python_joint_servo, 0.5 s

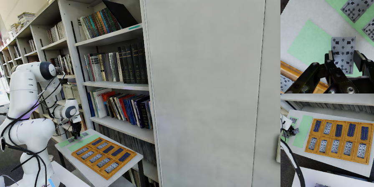R joints 35 20 0 -136 14 159 87, 415 296 31, -3 9 -100, 90 43 1, 42. Camera -245 -837 643, 81 53 -25, 52 -84 -12
arm.servo_j([0.614, 0.352, 0.000, -2.379, 0.246, 2.767, 1.522])
arm.gripper.move(0.042)

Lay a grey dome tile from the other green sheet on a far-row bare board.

arm.servo_j([0.401, 0.349, 0.027, -2.355, 0.176, 2.679, 0.977])
arm.gripper.move(0.030)
